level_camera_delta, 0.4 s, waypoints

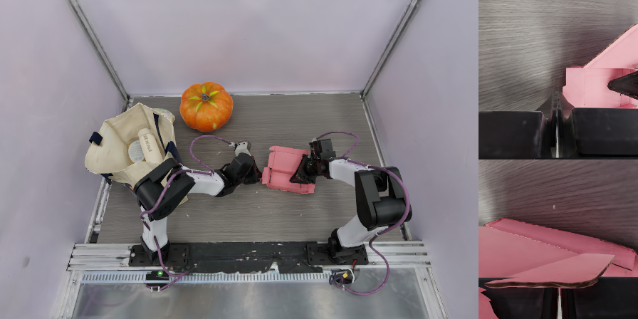R 197 945 455, -41 84 36, 84 50 -21, 0. L 64 931 471, 51 59 62, 82 -56 -13, 0. Camera 962, -2 87 50, 100 2 0

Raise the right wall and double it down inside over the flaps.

R506508492496501496500 L518484496501500509500
